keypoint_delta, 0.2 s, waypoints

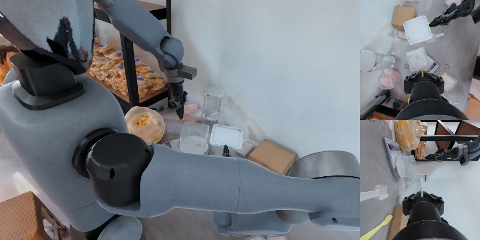R 189 620 653, 13 -1 99, 0 -100 -1, 9. L 15 586 810, 14 99 1, -53 8 -84, 7. Camera 787, 1 60 80, 100 -1 0

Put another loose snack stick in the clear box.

R500499500500492500500511500 L543523486507499499502500492
